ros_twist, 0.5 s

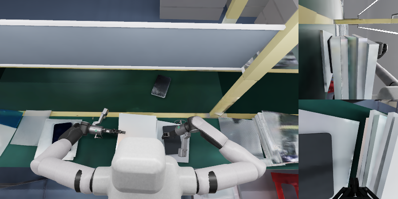R 255 -109 105, -5 56 -83, -7 83 56, 0. L 274 143 112, -14 -99 0, 0 0 100, 60. Camera -17 -6 1175, 45 -1 -89, 1 -100 1

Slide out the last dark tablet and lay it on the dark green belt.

right_twist: {linear: {x: 0.023, y: 0.015, z: -0.079}, angular: {x: 0.00, y: 0.00, z: -0.20}}
right_gripper: {position: 0.000}
left_twist: {linear: {x: 0.000, y: -0.001, z: 0.001}, angular: {x: 0.00, y: 0.00, z: 0.00}}
left_gripper: {position: 0.019}
